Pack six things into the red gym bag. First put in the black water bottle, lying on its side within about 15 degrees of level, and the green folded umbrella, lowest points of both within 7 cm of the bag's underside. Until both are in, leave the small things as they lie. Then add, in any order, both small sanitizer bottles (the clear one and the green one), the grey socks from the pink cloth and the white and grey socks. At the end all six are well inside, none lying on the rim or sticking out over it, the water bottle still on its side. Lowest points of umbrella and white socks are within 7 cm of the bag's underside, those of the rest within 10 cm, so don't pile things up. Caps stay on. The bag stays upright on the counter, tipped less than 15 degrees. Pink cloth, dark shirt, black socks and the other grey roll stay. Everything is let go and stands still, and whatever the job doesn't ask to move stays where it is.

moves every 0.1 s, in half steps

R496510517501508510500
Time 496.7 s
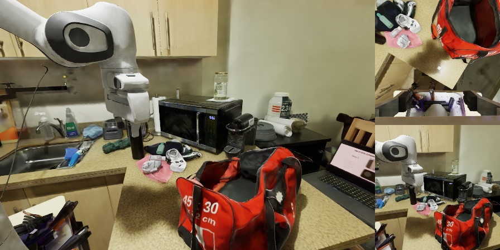C519 R454539357497600496568499426078e371450283

R495522533501514520500
R491540561502526534500
R491556584502534549500
R492572604500542559500
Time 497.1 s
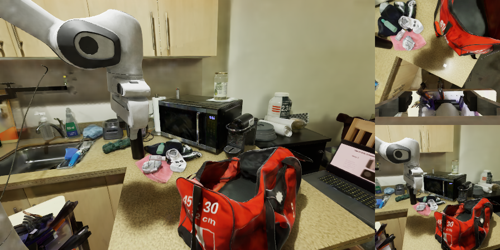C519 R451542363484599502558511419078e377447288

R494580615500544567500
R498586620498546570500
R498586620496546572500
R498584620496546572500
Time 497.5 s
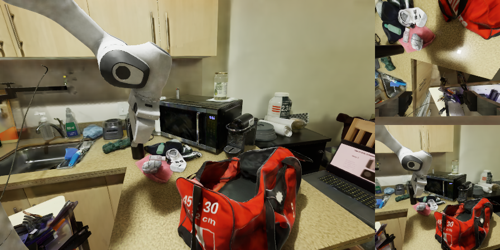C519 R449552377458590511535527410078e394443302

R498582620498546570500
R498580620499546568500
R498578620499546568500
R498578620499546568500
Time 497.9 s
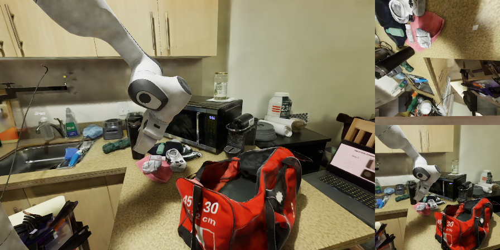C519 R447563396433569528497535406078e414449323

R497578622501546568500
R497580622501546568500
R495580621501546568500
R495580621501544568500
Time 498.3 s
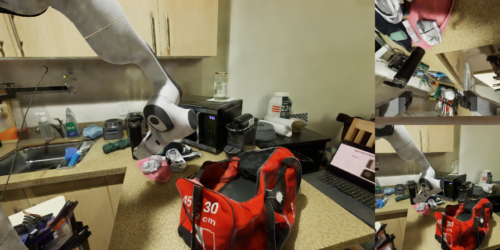C519 R446574413424544547463531412078e427459337

R495578621503546569500
R497576622504546567500
R498576620506546568500
R487572623506540561500
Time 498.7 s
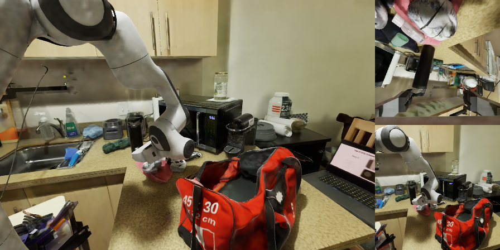C519 R444584430428519566436516425078e438472348

R479568625506536557500
R467558621505526544500
R457546618504520534500
R452536607502512523500
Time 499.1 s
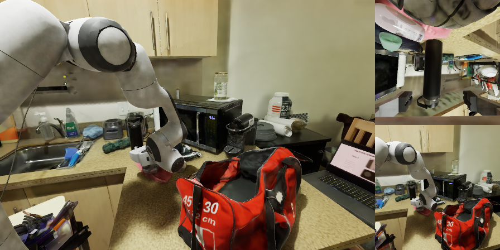C519 R437592446435503576424504435078e443485355

R450530599500508514500
R452526588497504508500
R455524580498504506500
R470520557
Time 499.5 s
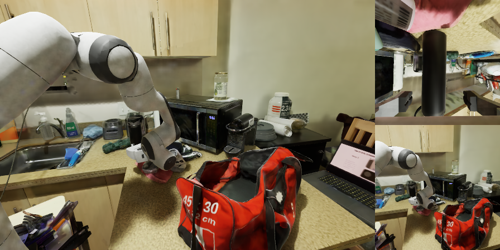C519 R430593457436501577423502436078e441490360

R486518536
R499518521
R506516513498504503500
R505514510498504503500
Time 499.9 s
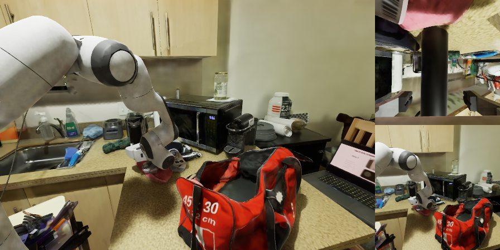C519 R428594460436500577423501436078e441492362

R503512509
R500508507
R498504506
R498500503
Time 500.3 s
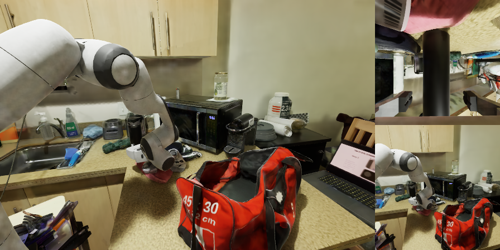C519 R429596461437500578422500437078e441494362

hold
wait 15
R493496515
R487494532
R477494547
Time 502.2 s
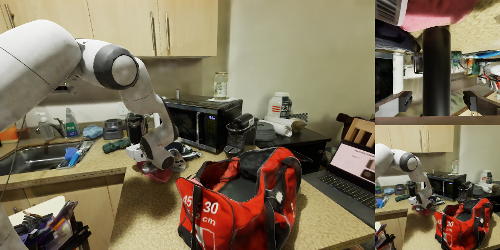C519 R428595463437500578422500437078e441494363

R470496557
R474500547
R473506545
R475512539
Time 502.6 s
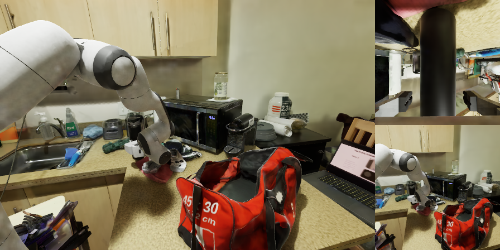C519 R424593469437501577423500437078e438494364

R481514533
R482516531
R483518530
R483520530
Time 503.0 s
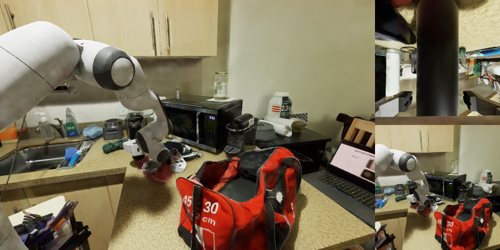C519 R421593471437501577423500437078e437494365

R486520525
R486520525
R486518525
R485518526
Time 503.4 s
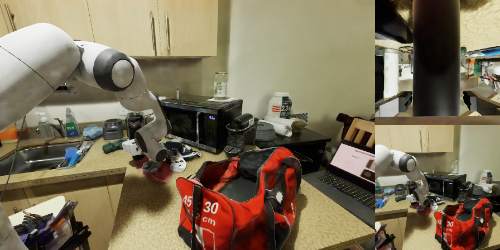C519 R420593473437501577423500437078e437495366

R486518525
R490518522
R494518517
R495518516
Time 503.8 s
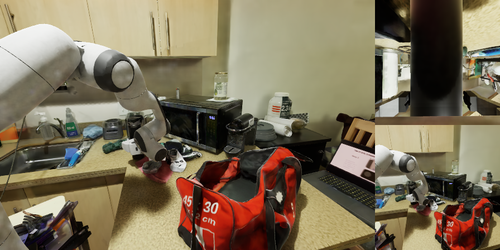C519 R419593474437501577423500437078e436495367

R496518514
R496518514
R496516514
R498512511
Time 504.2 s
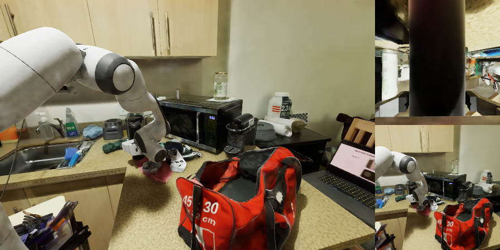C519 R418595475437500578422500437078e436497368

R500506507
hold
R503496499
R502494497
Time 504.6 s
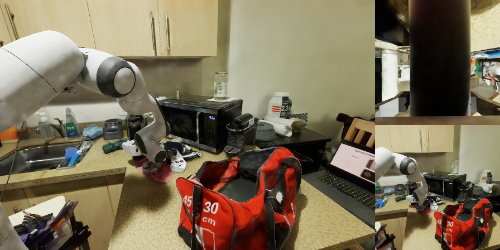C519 R418596476437500578422500437078e436499368

R500494496
R500496496
R500496496
R500496496500500500460
R500496496500500500460
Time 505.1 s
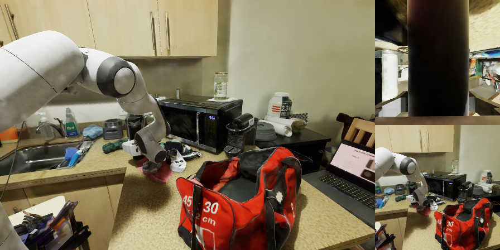C519 R418596476437500578422500437073e436499368

R500496496498500499460
R500496496498500499460
R500496496498500499460
R500468496
R502438494
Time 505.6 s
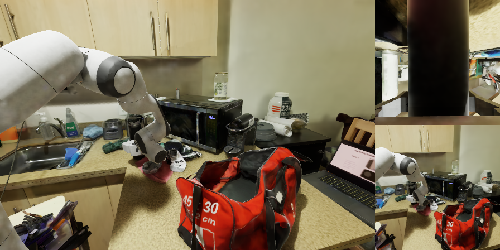C519 R419595476437500578422500437073e436497368

R508398488499496494490
R515362481499492490490
R537346462499482476490
R555346441497472465490
